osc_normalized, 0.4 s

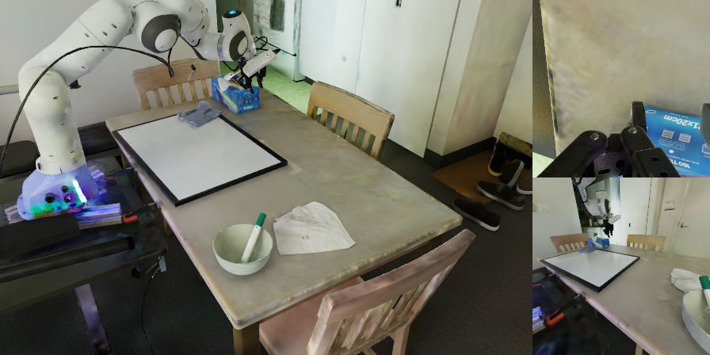R 780 263 135, 35 14 -93, -93 -3 -36, 43. Camera -48 -1231 822, 42 72 -55, 86 -51 0

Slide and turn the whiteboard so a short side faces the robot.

[-0.004, 0.002, 0.001, 0.000, 0.000, 0.000, 0.02]
